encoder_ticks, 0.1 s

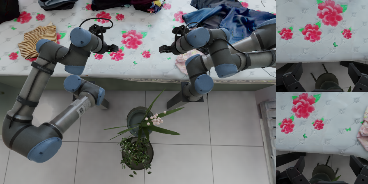R joints 12 -41 -125 -94 71 100, 169 -175 316, 29 22 -93, 4 -98 -22, 88. L joints -115 -42 -128 -79 87 -26, 172 177 318, 31 -20 -93, -3 -98 21, 88. Camera -276 8 1126, 24 -1 -97, 0 -100 1
2190,1577,622,980,2854,3181,88,742,1575,590,1152,3038,1748,88

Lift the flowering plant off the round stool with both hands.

2239,1585,609,979,2845,3232,88,701,1574,580,1162,3046,1706,88
